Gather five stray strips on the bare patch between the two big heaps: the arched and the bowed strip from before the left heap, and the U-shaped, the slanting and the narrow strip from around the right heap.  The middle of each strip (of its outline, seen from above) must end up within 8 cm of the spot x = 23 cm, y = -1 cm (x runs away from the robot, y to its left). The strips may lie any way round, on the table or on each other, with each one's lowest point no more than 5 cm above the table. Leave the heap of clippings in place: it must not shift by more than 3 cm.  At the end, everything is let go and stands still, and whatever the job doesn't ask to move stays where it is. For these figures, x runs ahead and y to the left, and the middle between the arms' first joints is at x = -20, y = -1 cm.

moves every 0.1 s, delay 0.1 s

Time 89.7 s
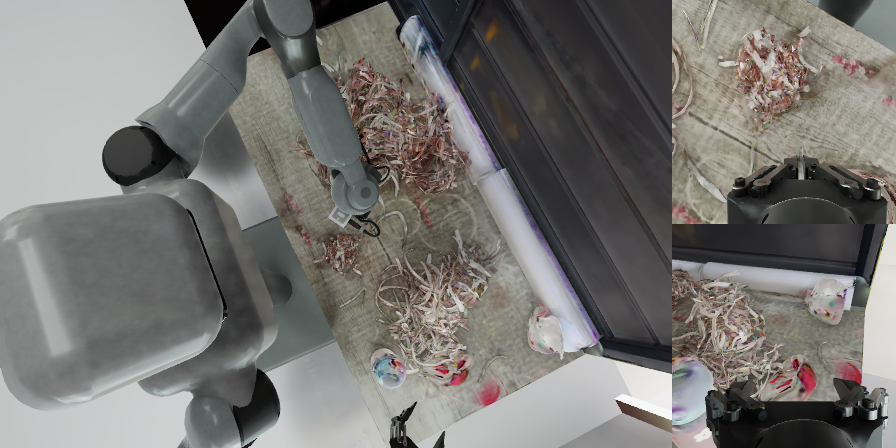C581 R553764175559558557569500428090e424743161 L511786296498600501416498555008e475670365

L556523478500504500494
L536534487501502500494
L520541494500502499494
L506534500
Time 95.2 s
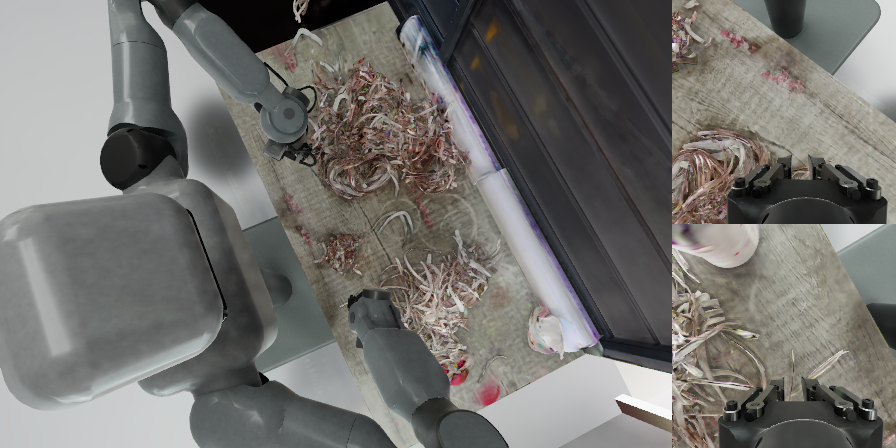C581 R516799240500599511401499510020e541648184 L472776333498600501411498545020e412664385

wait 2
R500502499
R499504498500499500500
R498505497
R497506497
R498504498
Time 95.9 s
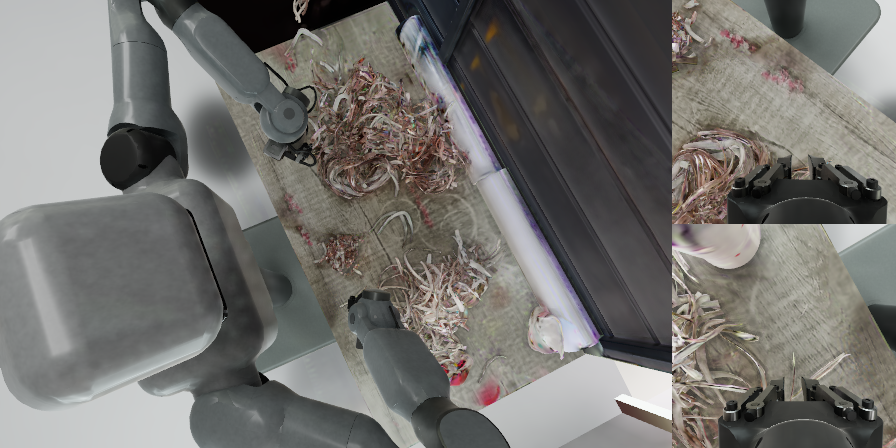C581 R516800239500599511400499510020e541648184 L472776333498600501411498545020e412664385

R499505498
R500505499
R499506499
R499506500
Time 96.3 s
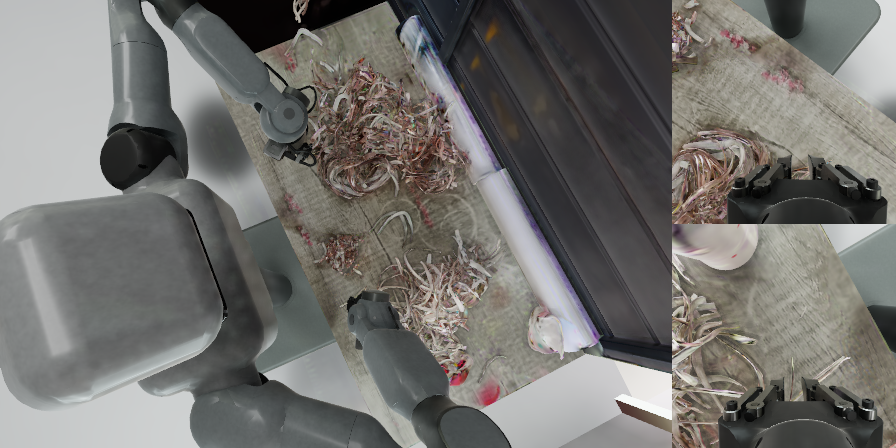C581 R515802239500599511400499510020e542650185 L472776333498600501411498545020e412664385

R499507500
R500507500
R500506500
R500506500
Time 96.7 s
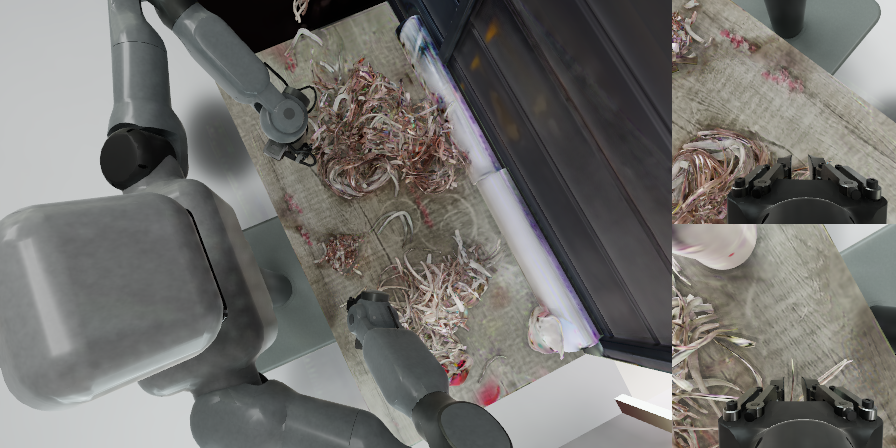C581 R515804239500599511400499510020e542652186 L472776333498600501411498545020e412664385

R499505500
R499504500
R499503501
R500503501
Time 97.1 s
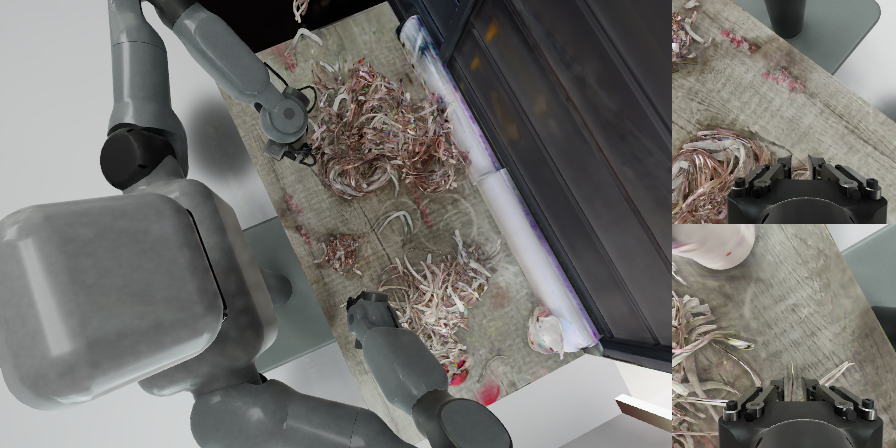C581 R515806239500599511400499510020e543653186 L472776333498600501411498545020e412664385

R500503501
R500503501
R500500500
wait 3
R500501500500500500480
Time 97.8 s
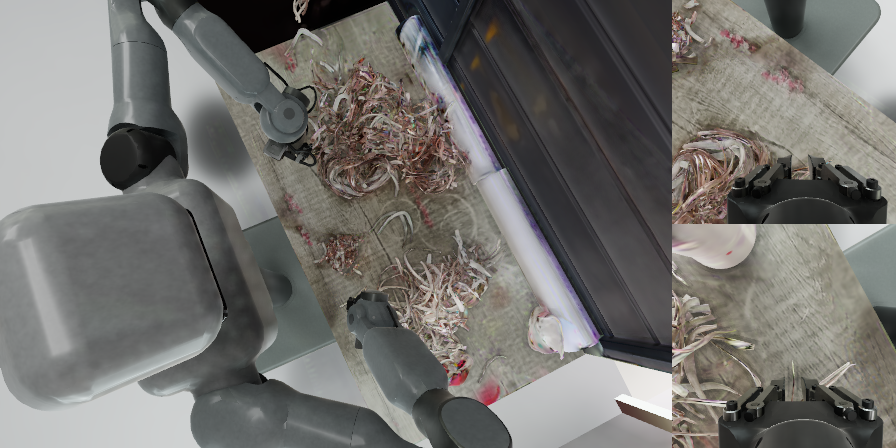C581 R515806239500599511400499509020e543654187 L472776333498600501411498545020e412664385

R500502500500500500480
R500502500500500500489
hold
R500498500
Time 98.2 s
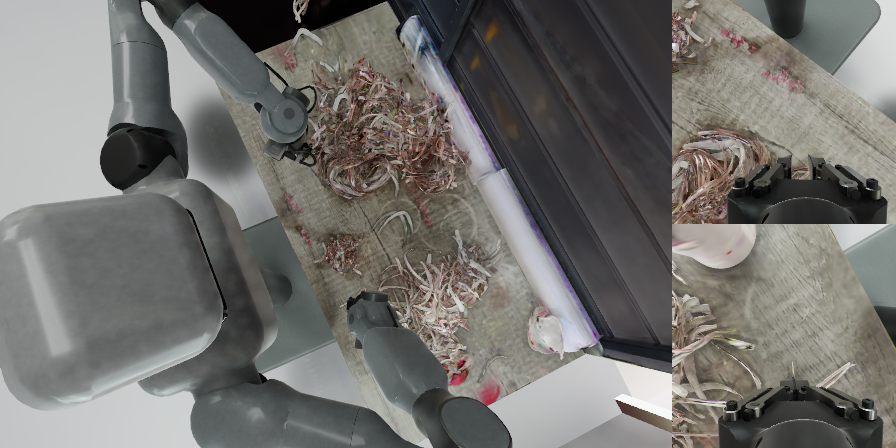C581 R515806239500599511400499509002e543653186 L472776333498600501411498545020e412664385

R500496500
R500488500
R499481499
R499474500
R500470501
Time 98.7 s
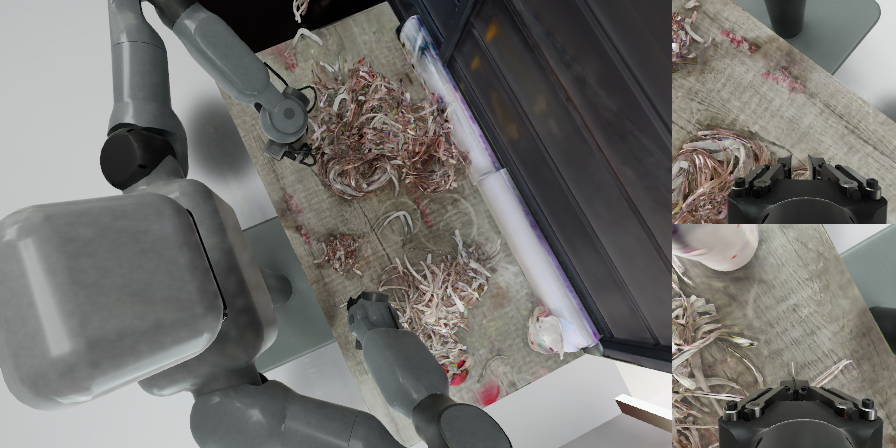C581 R515801238500599511400499509002e542650185 L472776333498600501411498545020e412664385

R501480502
R501492502
hold
hold
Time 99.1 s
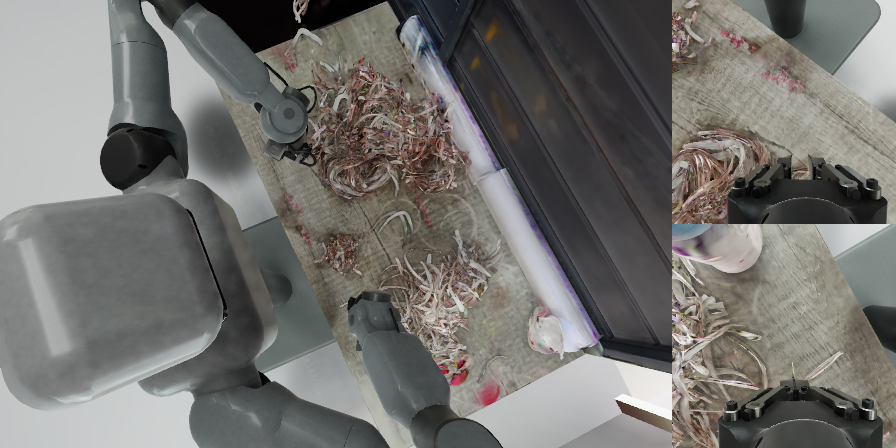C581 R515795239500599511400499509002e539644182 L472776333498600501411498545020e412664385

hold
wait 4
R504495511500503500499
R507491522500505500499
R517489541501510499499
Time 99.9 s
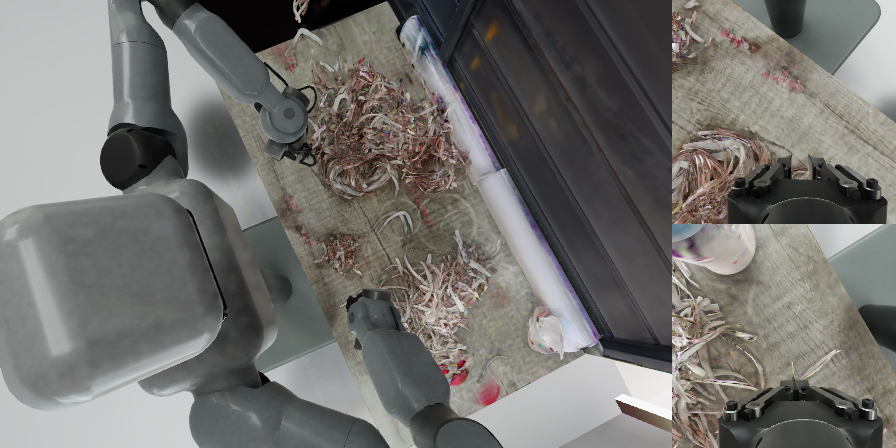C581 R515794240500599510401498513002e540644183 L472776333498600501411498545020e412664385

R523489552501516499499
R528492559501518499499e505500542
R530496560500518499499e504503546
R533505559500518498499
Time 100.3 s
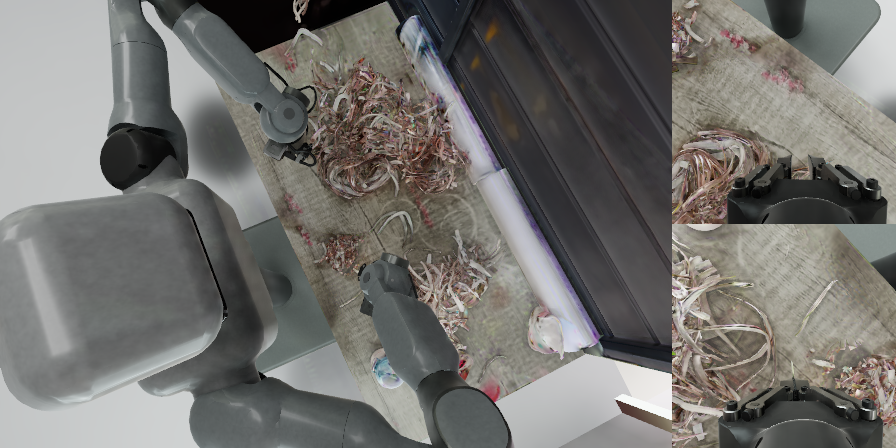C581 R524790259502599510407498537002e541645194 L472776333498600501411498545020e412664385

R532512558501519499499
R522527542500516499499
R514538528500512499499
R501536511500505501499e507539510
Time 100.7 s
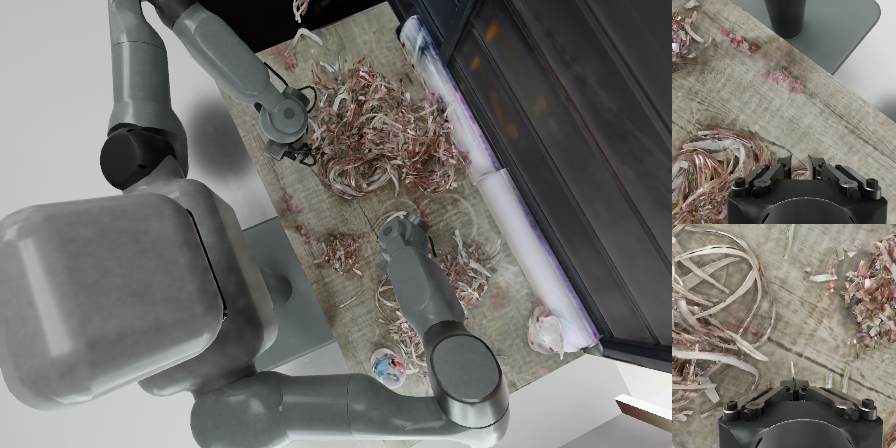C581 R536796278507599510419500559002e543652209 L472776333498600501411498545020e412664385

R498526503e506532499
R498513501
R500505501
R501501502
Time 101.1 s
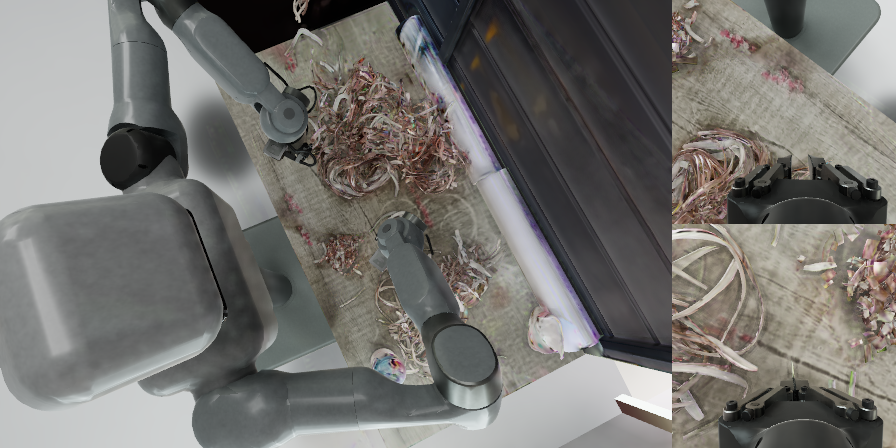C581 R535805279506599509421499561002e545661211 L472776333498600501411498545020e412664385

hold
hold
R501500501500501500519
R501500501500500500519
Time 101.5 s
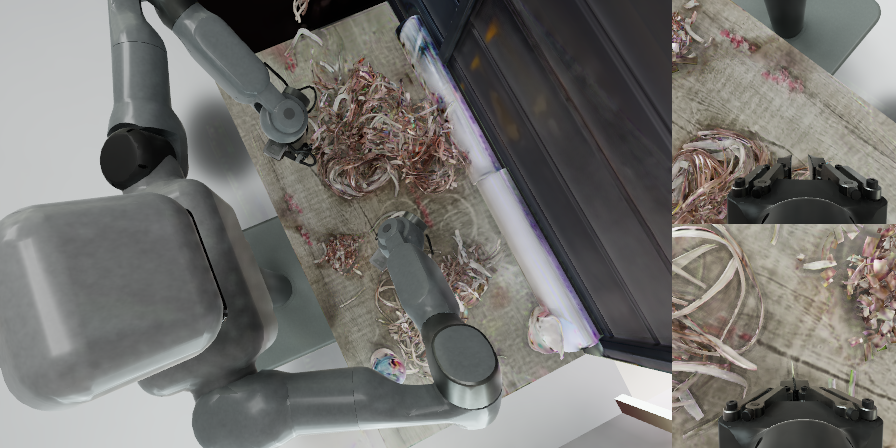C581 R535805279506599509421499561003e545662211 L472776333498600501411498545020e412664385

R500500501500500500515
hold
hold
hold
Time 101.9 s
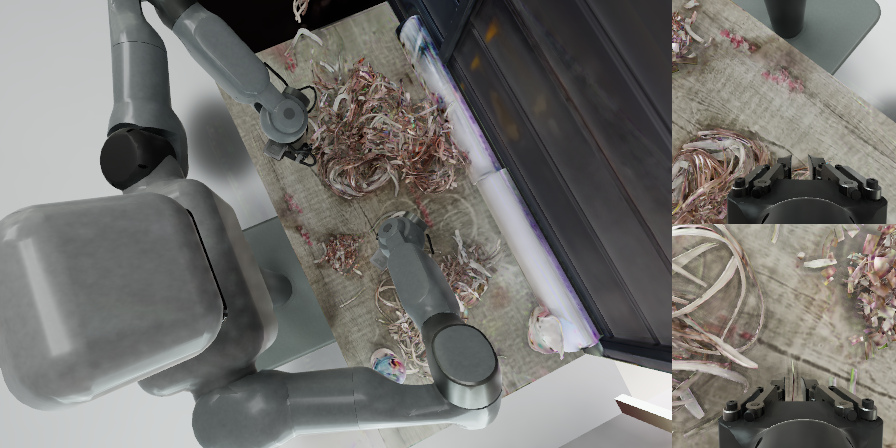C581 R536805280506599509421499561019e545661211 L472776333498600501411498545020e412664385

hold
R500489500
R500478500
R495463493499502500500
R491455485499504501500
R480465471499504501500e497479465
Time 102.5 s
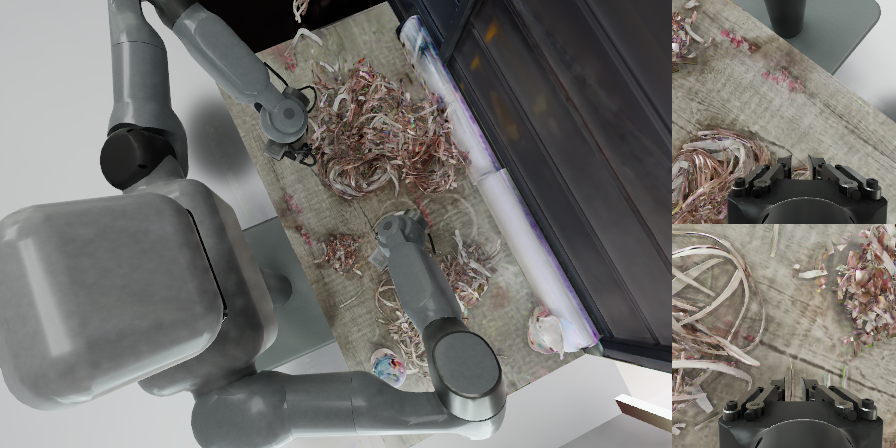C581 R533796277505600508422499563019e544656207 L472776333498600501411498545020e412664385

R473479460498504501500e498488461
R463492451498505503500
R464496451498505503500
R463500448497505503500
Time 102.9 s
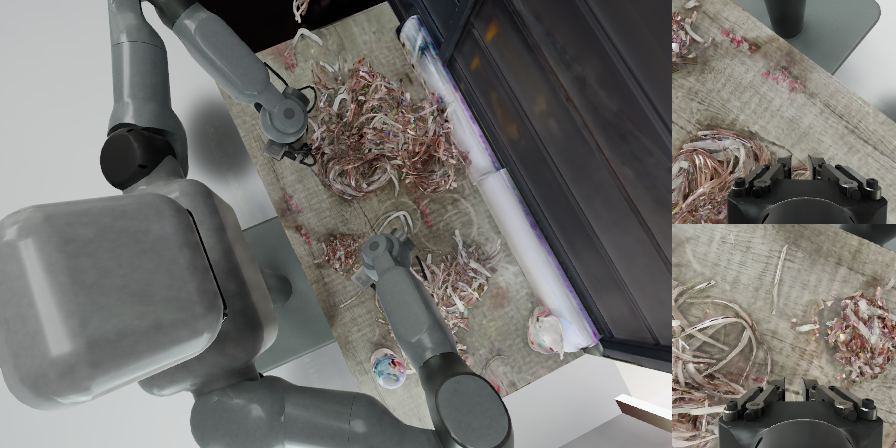C581 R523788263504600505426499568019e543650195 L472776333498600501411498545020e412664385

R464502449497506503500
R468513455498505503500
R473524462498504503500
R482527476498503503500
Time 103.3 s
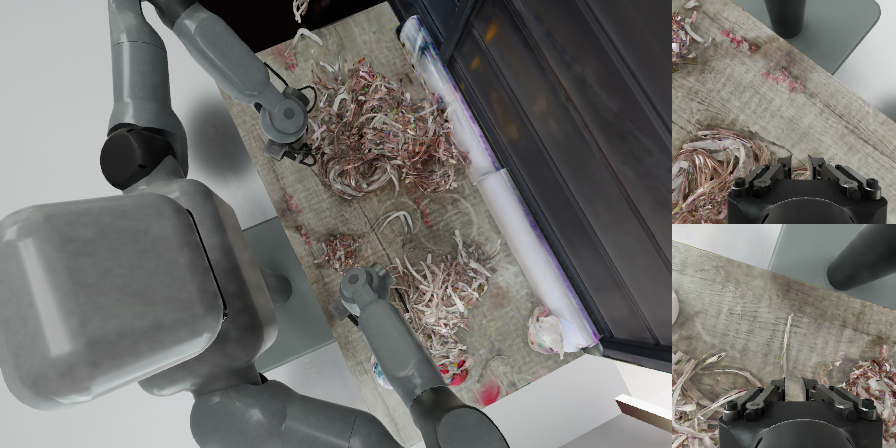C581 R511791246502600503431500573019e542652185 L472776333498600501411498545020e412664385

R490525489e505524501
R498515497e503515501
R498506498
hold
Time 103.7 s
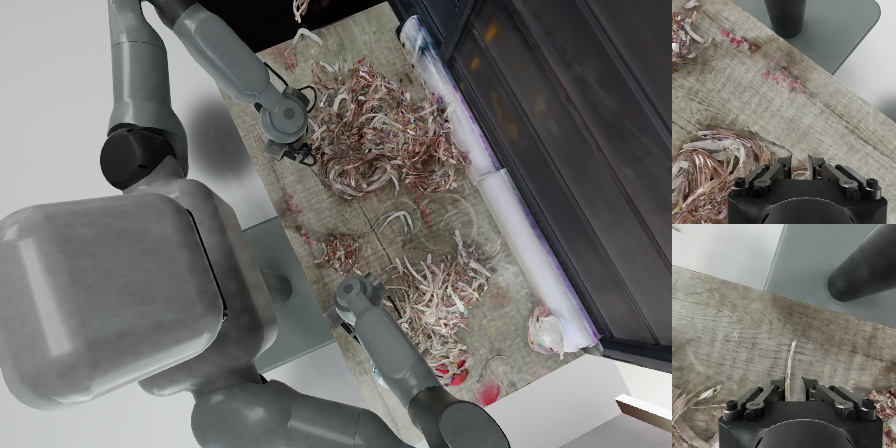C581 R507799241500600501433499574019e544659185 L472776333498600501411498545020e412664385

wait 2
R501502499500503500500
R501504498500506500500
R501505497500507500500
R501505497500507500500
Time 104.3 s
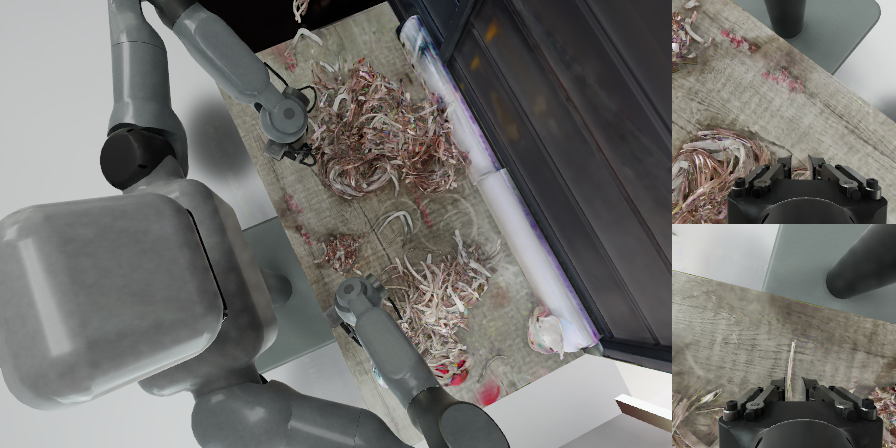C581 R507800241500600501436499577019e544660184 L472776333498600501411498545020e412664385

R500503498500505500500
R500504499
R500505499
R500506499
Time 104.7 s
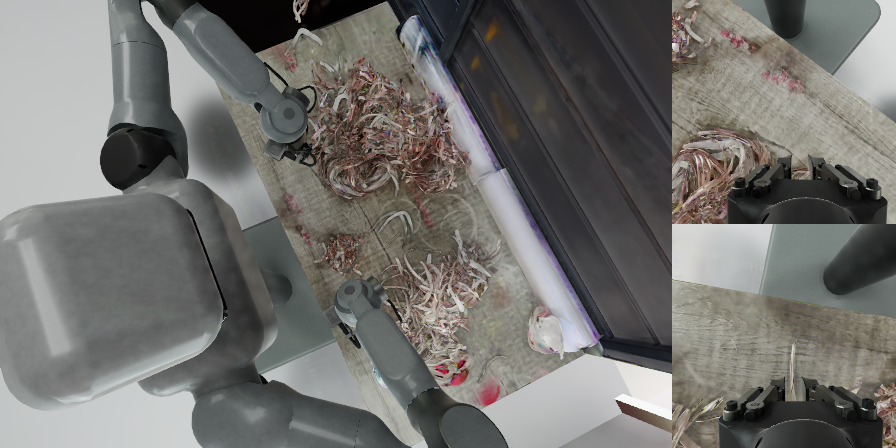C581 R507802240500600501441499581019e544662183 L472776333498600501411498545020e412664385

R500506499
R499506499
R499506499
R499506499
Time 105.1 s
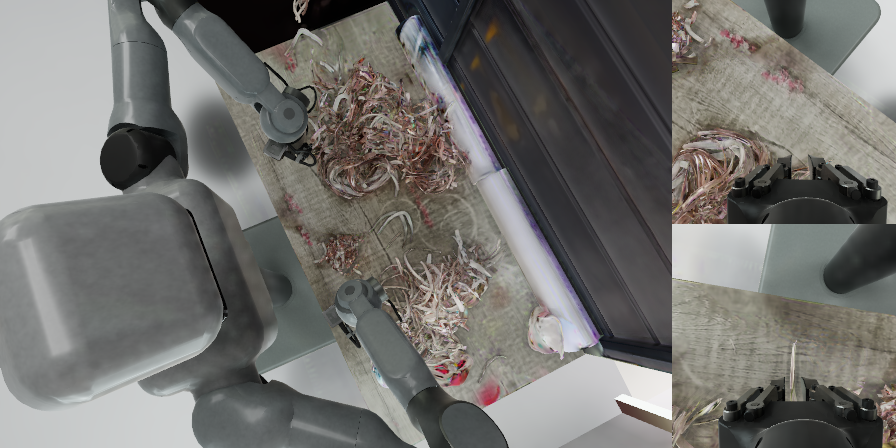C581 R508804241500600502441499581019e544663183 L472776333498600501411498545020e412664385

R500506499
R500505499
R499504499
R499504499
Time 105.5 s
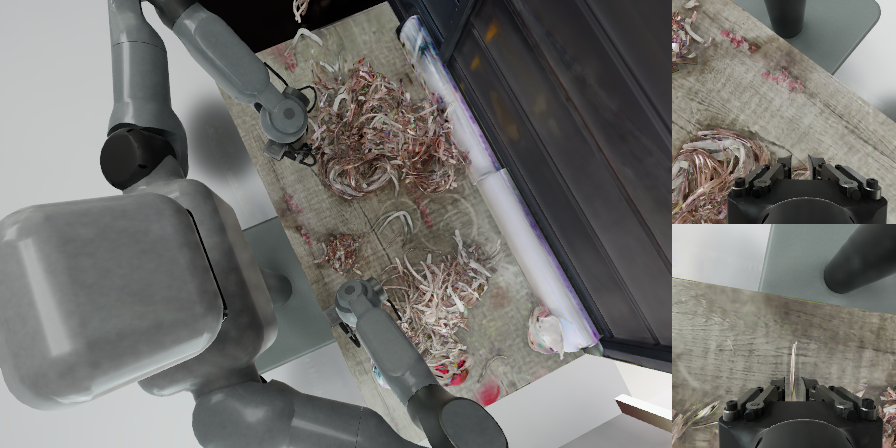C581 R508805241500600502441499581019e544664184 L472776333498600501411498545020e412664385

R499504499
R500504498
R500504499
R500500500
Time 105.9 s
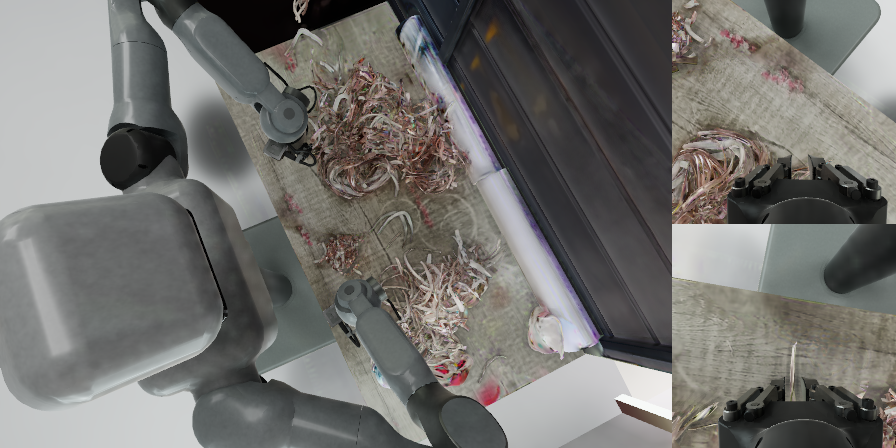C581 R507806241500600502441499581019e544665185 L472776333498600501411498545020e412664385

hold
R500499500
hold
R500501500500500500480
R500501500500500500480
R500501500500500500489
hold
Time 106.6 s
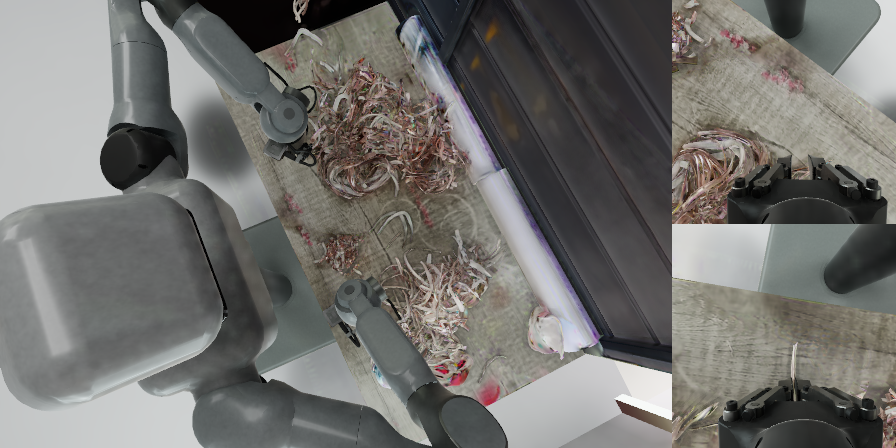C581 R507806241500600501441499581005e544665185 L472776333498600501411498545020e412664385

R500498500
R500495500
R500487500
R500481499
R501474501
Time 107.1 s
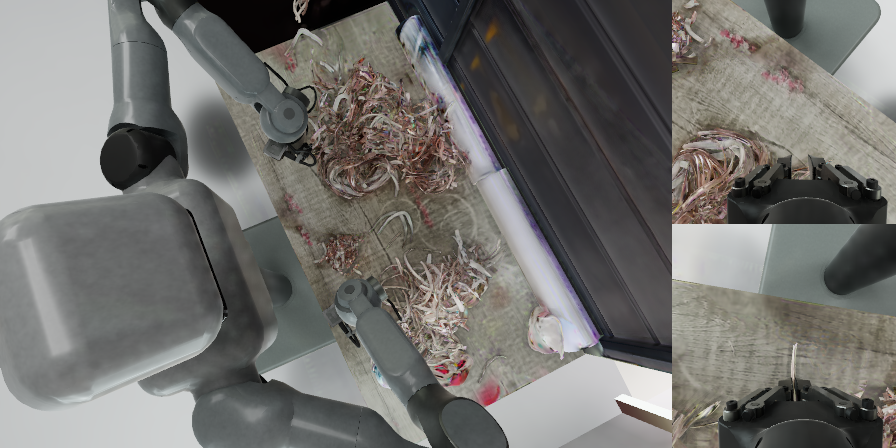C581 R507804240500600501441499581005e544663184 L472776333498600501411498545020e412664385

R501470501
R501479502
R501491502
hold
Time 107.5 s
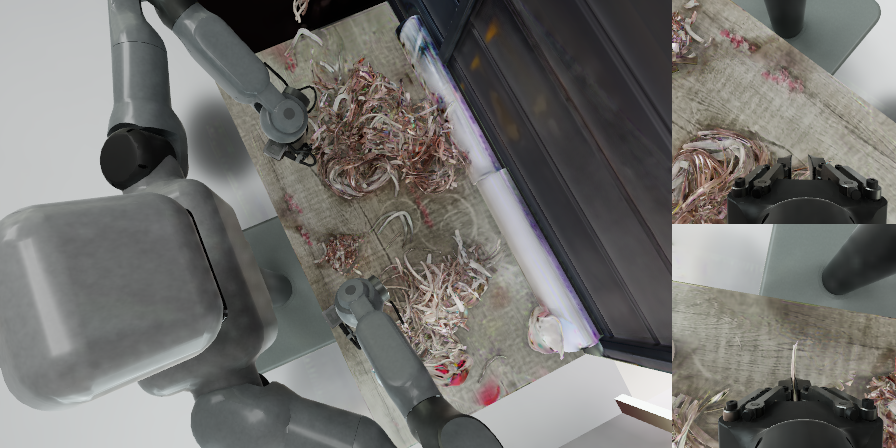C581 R508795241500600501441499581005e542657181 L472776333498600501411498545020e412664385

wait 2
R506495507
R513492515
R524490529
R528490537500502499496
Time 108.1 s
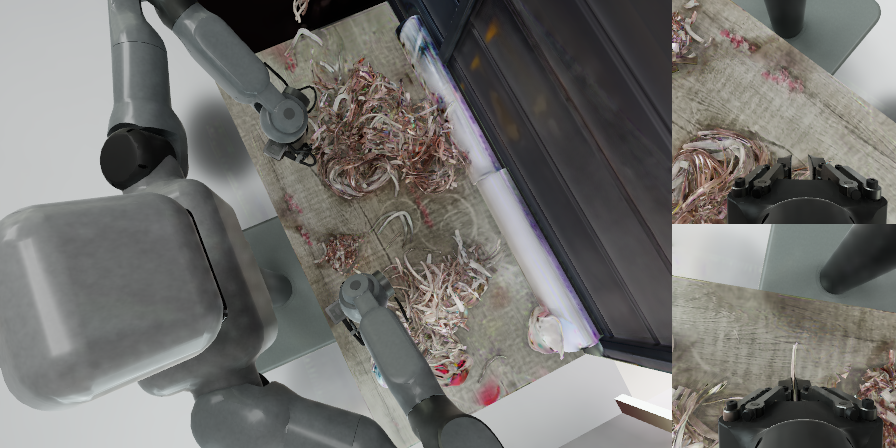C581 R510793244499600501441499581005e543656182 L472776333498600501411498545020e412664385

R530491546
R529493551501501498496
R527498554501501499496
R524501553500502499496
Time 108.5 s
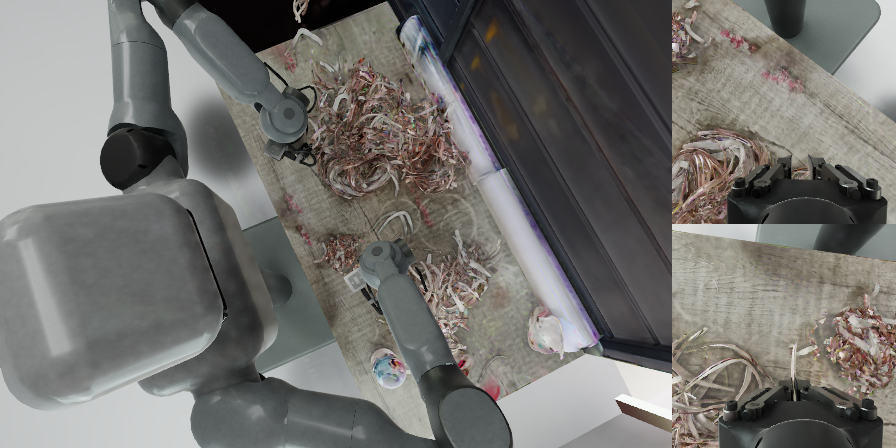C581 R521790261500600501444499583005e544655193 L472776333498600501411498545020e412664385

R523511551
R520519549500501500496e502526539
R511530532e502533527
R504535517
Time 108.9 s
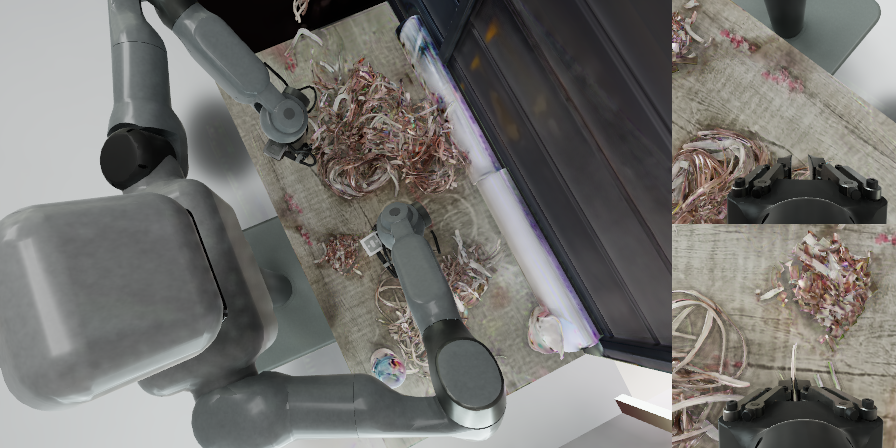C581 R530794280501600501446499584005e545661207 L472776333498600501411498545020e412664385

R498530505
R499522501
R500511499
R499505499e501508498
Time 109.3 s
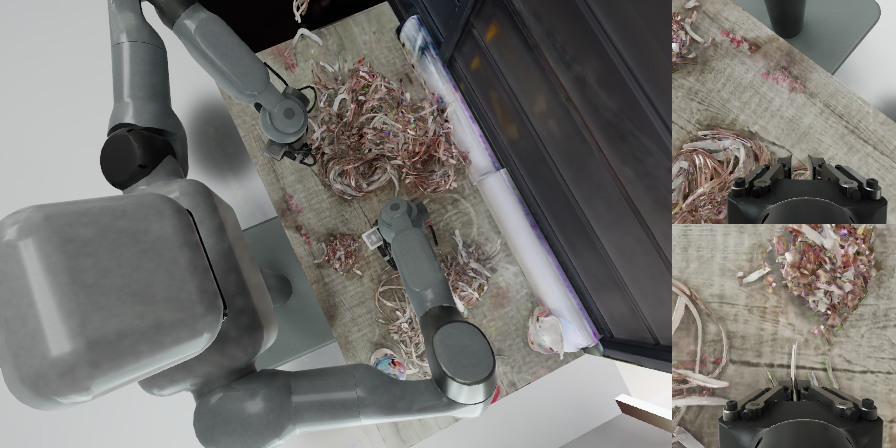C581 R530804283500600501446499584005e545669212 L472776333498600501411498545020e412664385

Re501506497
hold
hold
hold
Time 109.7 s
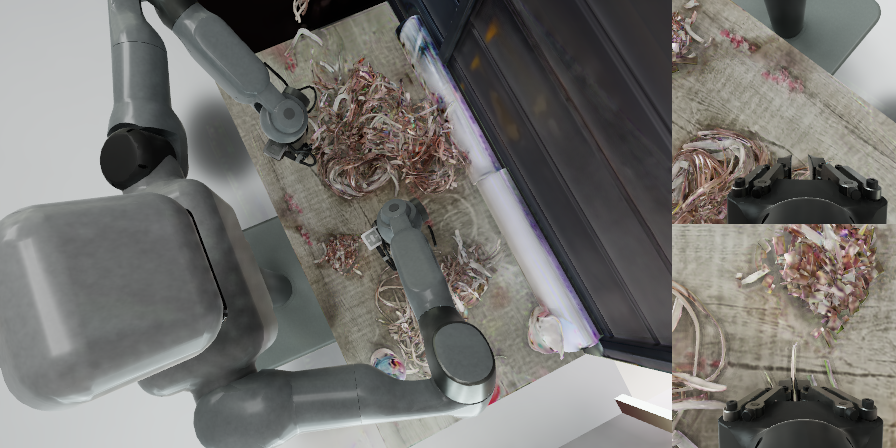C581 R530805283500600501446499584005e545671212 L472776333498600501411498545020e412664385

hold
R501501499500501499516
R501500499500501499516
R499500499500500500513
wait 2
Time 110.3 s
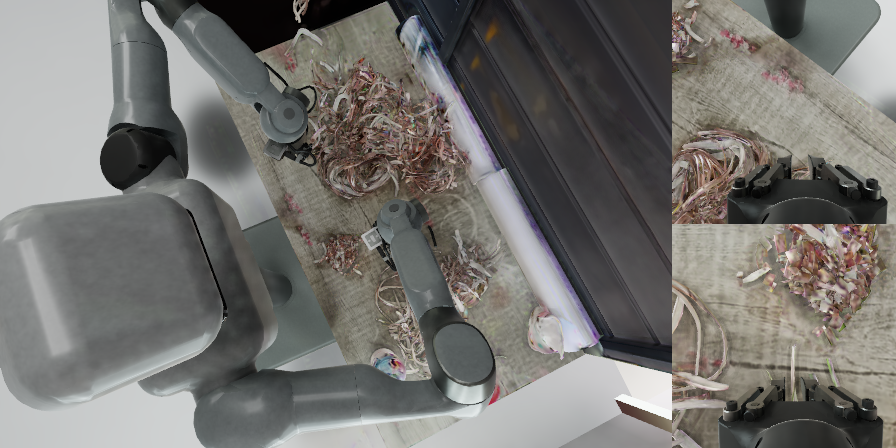C581 R531805282501600501446499584019e545670211 L472776333498600501411498545020e412664385

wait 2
R500488500
R500476500
R503465486500496500500
R505462469501491500500
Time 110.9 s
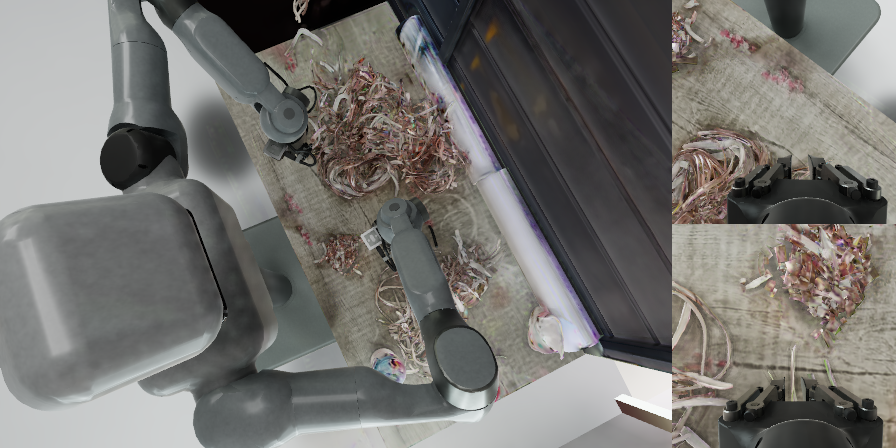C581 R529799281500600501445499584019e545667208 L472776333498600501411498545020e412664385

R507477453501490499500e499481448
R507494445500491499500
R502509457499496501500
R502515475
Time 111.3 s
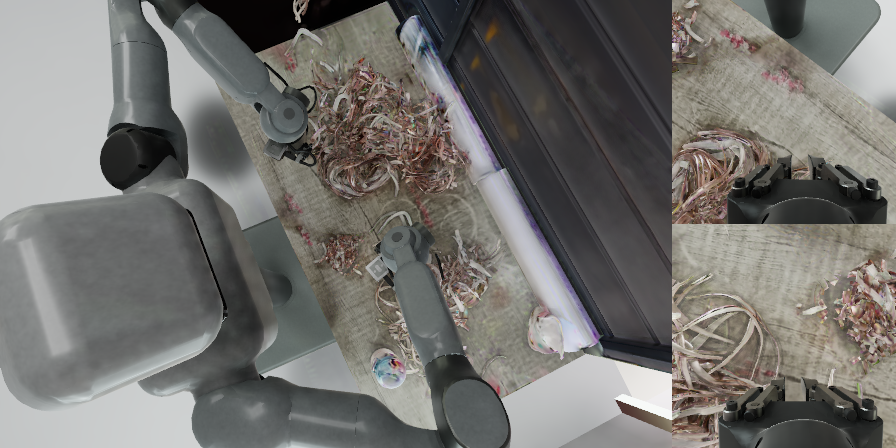C581 R531793265501600502434499575019e545661193 L472776333498600501411498545020e412664385

R501511490
R499505495
hold
hold
